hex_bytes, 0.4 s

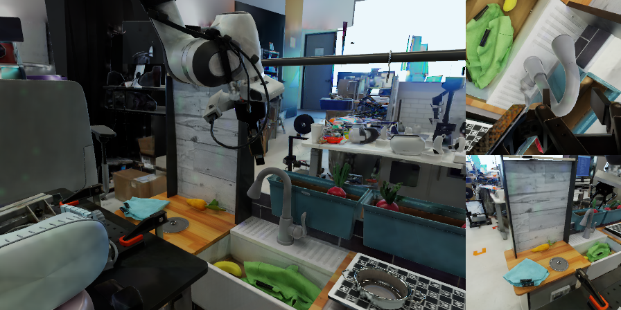R 69 204 734, 20 95 24, 5 -25 97, 44. Camera 459, 0 26 96, 100 0 0

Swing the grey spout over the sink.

8117F2A278058037E37AC
